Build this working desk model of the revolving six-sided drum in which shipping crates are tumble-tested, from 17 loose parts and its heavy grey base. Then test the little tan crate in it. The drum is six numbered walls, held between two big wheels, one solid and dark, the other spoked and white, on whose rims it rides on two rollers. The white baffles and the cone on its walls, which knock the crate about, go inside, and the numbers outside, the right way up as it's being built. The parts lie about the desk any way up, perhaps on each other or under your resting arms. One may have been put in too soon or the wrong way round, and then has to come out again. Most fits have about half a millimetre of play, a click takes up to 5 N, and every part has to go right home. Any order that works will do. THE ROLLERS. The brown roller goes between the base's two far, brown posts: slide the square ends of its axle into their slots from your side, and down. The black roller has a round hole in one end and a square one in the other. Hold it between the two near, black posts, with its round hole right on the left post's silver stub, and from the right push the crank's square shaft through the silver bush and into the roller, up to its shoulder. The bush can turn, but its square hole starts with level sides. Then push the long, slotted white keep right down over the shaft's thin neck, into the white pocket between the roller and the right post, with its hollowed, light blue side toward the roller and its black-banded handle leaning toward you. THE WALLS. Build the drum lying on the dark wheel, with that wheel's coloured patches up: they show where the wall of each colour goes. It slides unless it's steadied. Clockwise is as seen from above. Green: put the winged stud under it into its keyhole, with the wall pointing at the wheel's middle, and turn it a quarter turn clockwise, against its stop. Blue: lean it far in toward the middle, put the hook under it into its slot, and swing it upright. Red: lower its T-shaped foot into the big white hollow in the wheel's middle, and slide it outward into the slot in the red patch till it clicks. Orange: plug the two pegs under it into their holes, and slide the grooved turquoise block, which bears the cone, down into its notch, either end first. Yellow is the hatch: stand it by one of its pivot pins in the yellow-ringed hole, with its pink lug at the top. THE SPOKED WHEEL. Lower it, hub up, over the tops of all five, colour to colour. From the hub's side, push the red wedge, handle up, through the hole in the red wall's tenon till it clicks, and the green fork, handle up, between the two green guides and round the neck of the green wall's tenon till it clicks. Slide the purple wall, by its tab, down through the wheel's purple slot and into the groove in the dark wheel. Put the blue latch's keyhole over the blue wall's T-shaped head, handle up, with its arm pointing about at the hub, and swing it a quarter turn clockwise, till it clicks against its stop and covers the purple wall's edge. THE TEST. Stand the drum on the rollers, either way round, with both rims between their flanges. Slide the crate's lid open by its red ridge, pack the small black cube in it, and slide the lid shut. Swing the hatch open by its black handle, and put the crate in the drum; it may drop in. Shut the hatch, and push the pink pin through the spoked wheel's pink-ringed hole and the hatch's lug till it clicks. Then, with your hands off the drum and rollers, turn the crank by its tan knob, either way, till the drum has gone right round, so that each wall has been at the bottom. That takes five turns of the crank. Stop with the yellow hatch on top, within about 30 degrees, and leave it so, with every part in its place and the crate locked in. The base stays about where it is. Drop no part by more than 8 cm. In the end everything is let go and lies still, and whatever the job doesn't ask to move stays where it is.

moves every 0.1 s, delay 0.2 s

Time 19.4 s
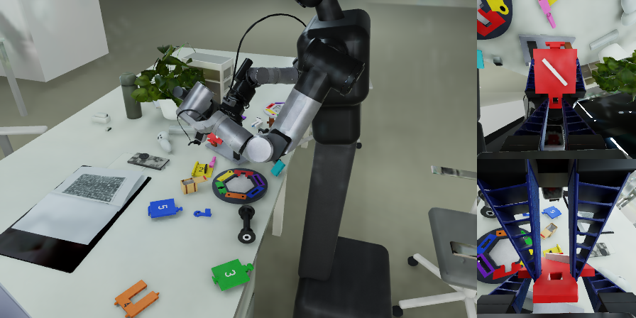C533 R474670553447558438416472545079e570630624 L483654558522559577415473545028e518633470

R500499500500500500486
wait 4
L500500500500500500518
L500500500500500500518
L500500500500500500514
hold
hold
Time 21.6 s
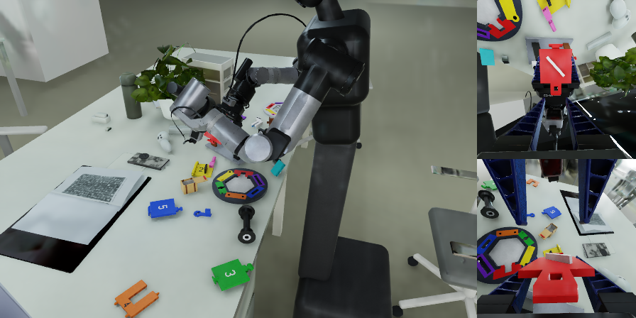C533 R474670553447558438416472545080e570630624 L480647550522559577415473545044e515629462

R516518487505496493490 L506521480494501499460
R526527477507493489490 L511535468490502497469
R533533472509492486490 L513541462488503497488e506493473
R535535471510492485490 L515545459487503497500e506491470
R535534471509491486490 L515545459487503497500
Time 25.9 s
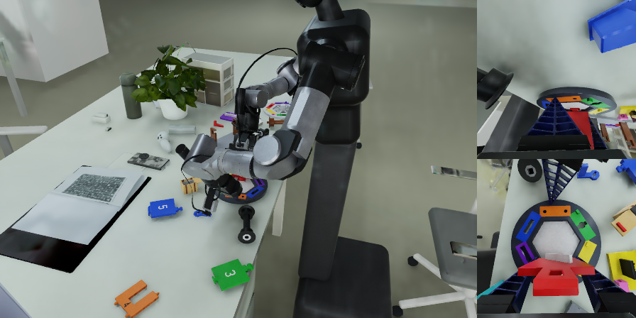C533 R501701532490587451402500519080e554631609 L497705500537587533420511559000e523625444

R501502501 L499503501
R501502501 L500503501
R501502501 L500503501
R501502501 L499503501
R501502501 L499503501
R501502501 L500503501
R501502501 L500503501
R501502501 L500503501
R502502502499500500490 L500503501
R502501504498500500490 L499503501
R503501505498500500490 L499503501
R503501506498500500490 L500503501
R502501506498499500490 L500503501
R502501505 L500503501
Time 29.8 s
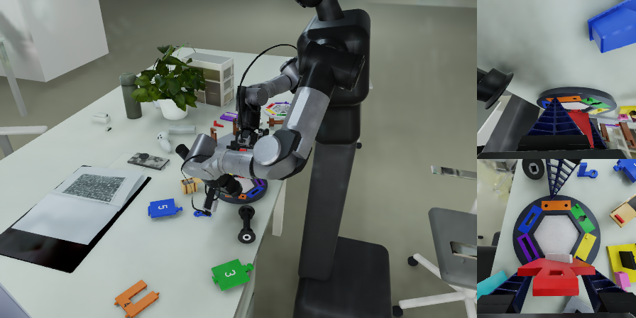C533 R502701537490584447402500518079e558630614 L497705500537587533420511559000e523625444

R501501505 L500503501
R501501504 L500503501
R501501504 L500503501
R502502505 L500503501
R502502505 L500503501
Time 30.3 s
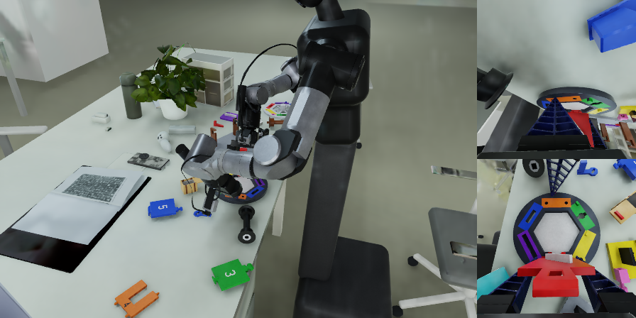C533 R503701539490584447402500518079e559630615 L497705500537587533420511559000e523625444

R502502505 L500503501
R501502505 L500503501
R501502504 L500503501
R501502503 L500503501
R501502503 L500503500
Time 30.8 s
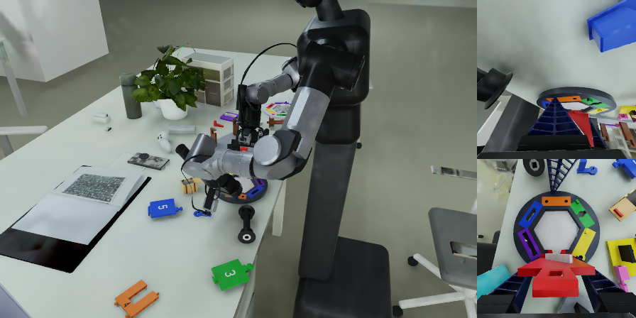C533 R503701540490584447402500518079e560630616 L497705500537587533420511559000e523624444

R501502503 L500503500
R501502503 L500503500
R501502503 L500503500
R501502503 L500503500
R501502503 L500503500
R501502503 L500503500
R501502503 L500503500
R501502503 L500503500
R501502503 L500503500
R501502503 L500503500
R501502503500500500515 L499491500499499500490
R501502503500500500515 L499480500
R500493503500500500510 L483474497498504510540
R499484503 L468476495496508520540
R499476509 L456478494494512527540
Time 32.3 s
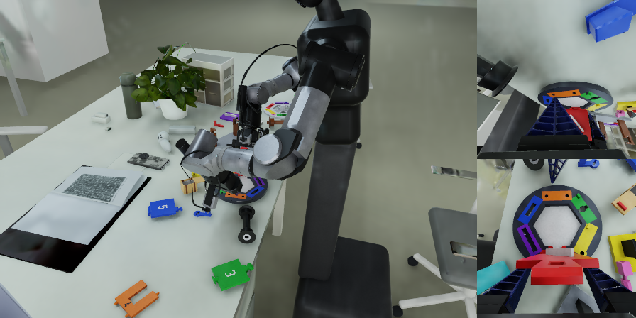C533 R504701543491585448402501518093e561629619 L493698499529591529421506561020e522621441

R501472513 L452480493493514529540
R499477508 L451483493491514529540
R498485503 L451487493489514528540
R498492499 L452493494487515527524
R498495499 L452498493485515527510
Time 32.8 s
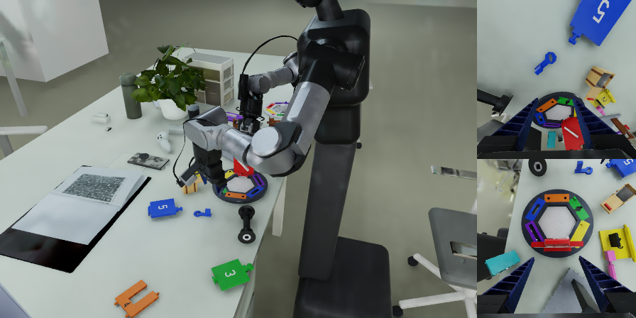C533 R505693547491585448402500518093e561627623 L470690494489599512439484577087e520617437

R498496498 L453506493483514525500
R498496498 L453511494482513524500
R498497497 L453518493481512523500
R498497497 L454523492480511522500
R498497498 L469521494485507515500e502519524
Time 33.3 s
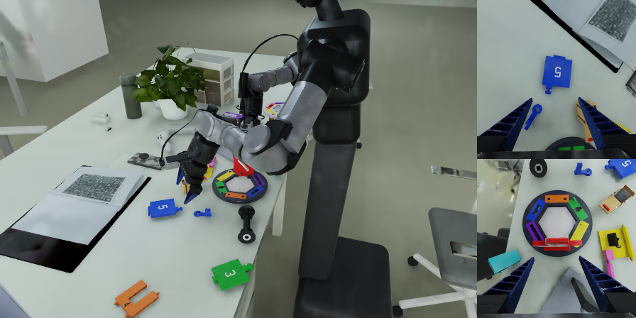C533 R505692548491585448402500518093e561626624 L443693489444582490468489594097e517619442

R499498498 L483517496490503508500e502515519
L492509497496501503500
L498503499
hold
hold
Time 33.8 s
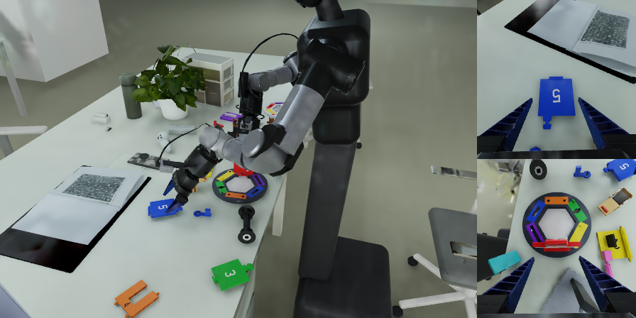C533 R505691547490584447402500518093e561626624 L434700487431571483476500597097e517625450

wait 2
L491507500
L483515498
L483517496
L486515495
L493509497
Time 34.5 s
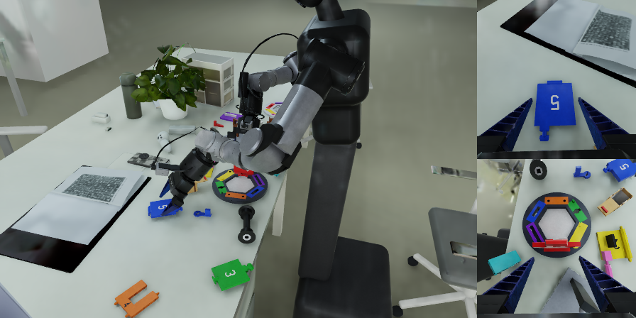C533 R505691547490584447402500518093e561626624 L429704486431571483476499597097e516625453

L498504498499499500467
L500502501500500500467
L501501501500500500479
L501501500500500500486
L501501500500500500485
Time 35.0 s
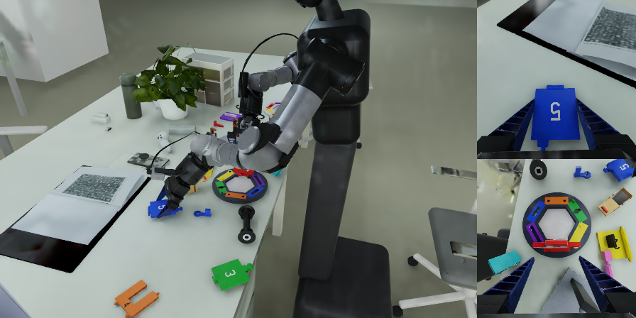C533 R505691547490584447402500518093e561626624 L427706486431570483475500597080e515625455

L501501500500500500485
L501486500
L501471500
L498476501
L498491502
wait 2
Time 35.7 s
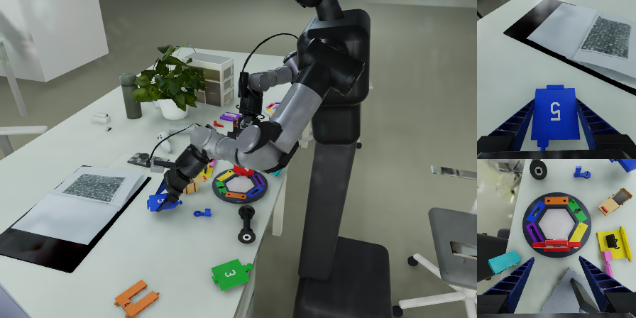C533 R505691547490584447402500518093e562625626 L427699486431571483475500597080e515624452

hold
R503486509 L511496504505493498490
R506473518 L522493507511486496490
R509459532 L534490515517480494490
R513452539 L542487516520475493490
R515457550 L544488519520473493490
R518465555 L544491517518472492490
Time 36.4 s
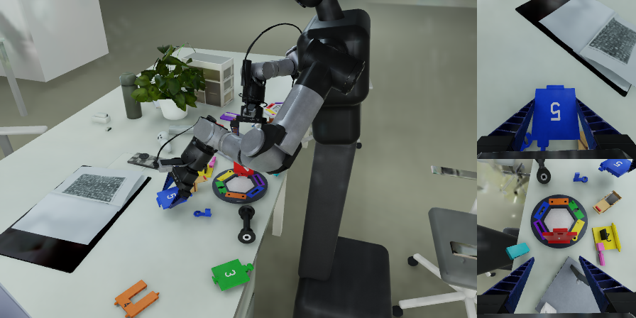C533 R509677558491584447402500518093e566619633 L440695490443580480448483584080e518626453

R514479542 L545496518516471492490
R507488525 L544498517515470493490e521521519
R504495511 L545500517514469493490e522521522
R500498505 L544500515513468492490
L544500516511469492490
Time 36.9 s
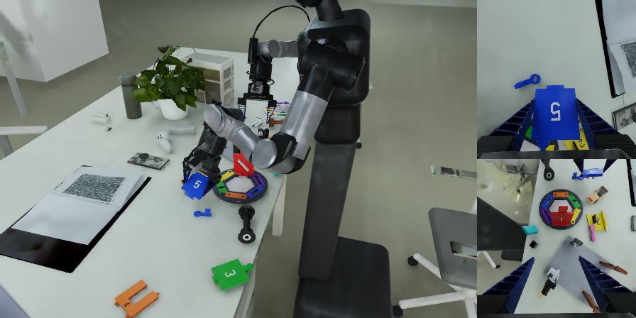C533 R515667575490584447402500518093e575608645 L464693498466592480411475537080e524633458

L544499516509468492490
L545500516507467492490
L546498512504465492490e458469479
L553499515503462491490e468477492
L554500516502461490490e478485501
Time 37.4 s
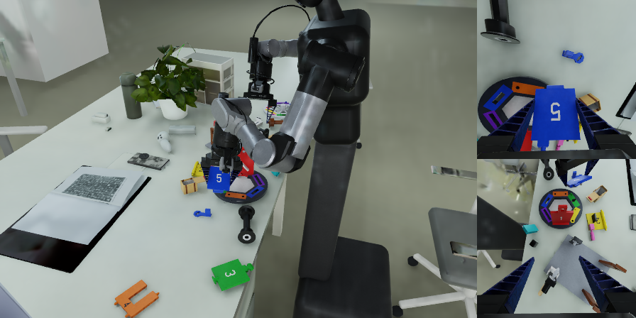C533 R515667575490584447402500518093e576608645 L485694506489598483403486480080e523633460

L552506517500462490490
L548513516499465491490
L534515511499478493490e505506508
L519514504499489496490e498499502
L505507501499495499490
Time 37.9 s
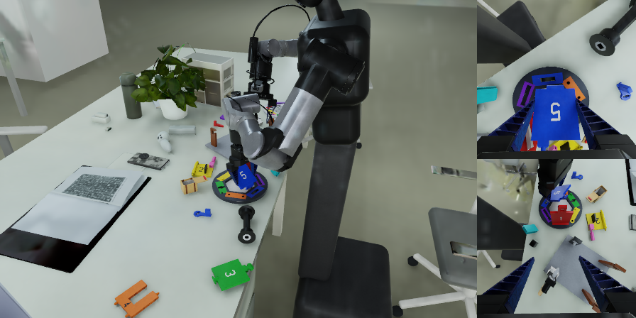C533 R515667575490584447402500518093e576608645 L509697514515598485431500428080e519631461

L502502500
hold
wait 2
Le488491498
Le477481496
L498500499e473476496
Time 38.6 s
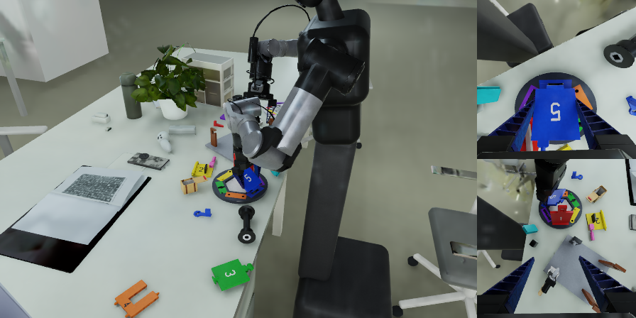C533 R515666575490584447402500518093e576608645 L511699515517597486435501424080e516629461

Le472474498
Le475475499
L500500497
L501500497
L501500498
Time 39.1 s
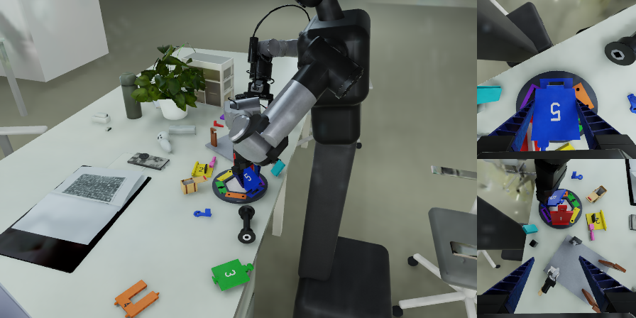C533 R515666575490584447402500518093e576608645 L510699515516598485433500426080e508622460

hold
hold
hold
hold
hold
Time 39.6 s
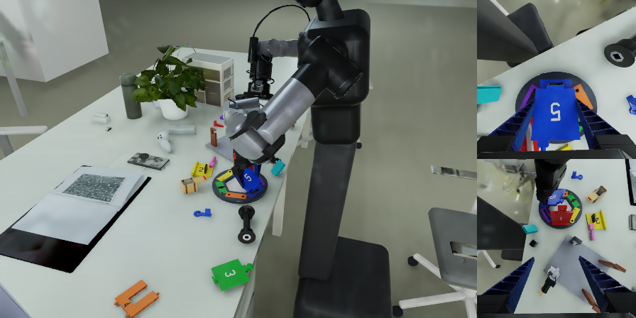C533 R515666575490584447402500518093e576608645 L510699515517598485434500425080e506620459

hold
hold
L500502499
L500503498499501499490
L500505499
L500507501
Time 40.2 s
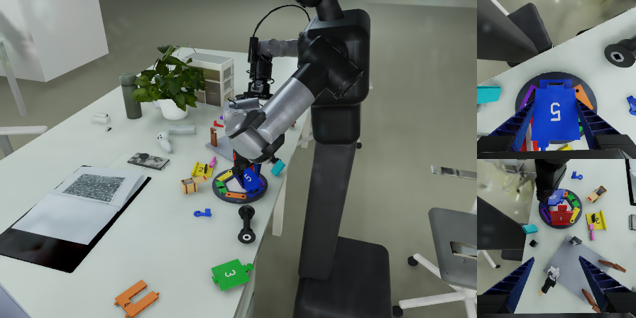C533 R515666575490584447402500518093e576608645 L510700514517597485434500425080e506619459

L500505501
L500505500
L500507500
L501506500
L501503500
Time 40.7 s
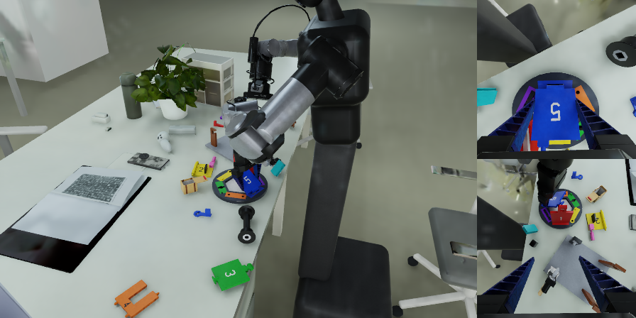C533 R515666575490584447402500518093e576608645 L510702514517597484434500425080e506620460

hold
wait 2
L501500500505500505490
L501499500510500511490
L502499500512501513490
L503498499512501513490
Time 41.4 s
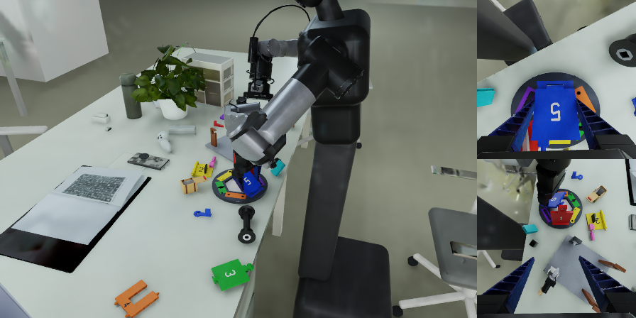C533 R515666575490584447402500518093e576608645 L510703514510599491434500425080e510620455

L504498498512500513490e532506467
L505498498512500512490e539508467
L505498497511500511490
L505498497511500511490
L505498497512500512490e545499472
